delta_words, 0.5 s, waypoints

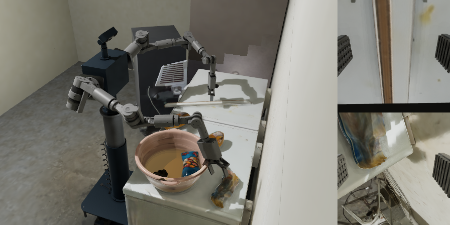R 250 1087 1049, 37 89 -26, 65 -45 -61, 79. L 318 1210 1970, 1 100 0, 6 0 -100, 79. Camera 1269, 0 56 83, 100 0 0

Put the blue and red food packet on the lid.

R left 11 up 30 away 8 tipaway 0 open 2 L right 0 open 2
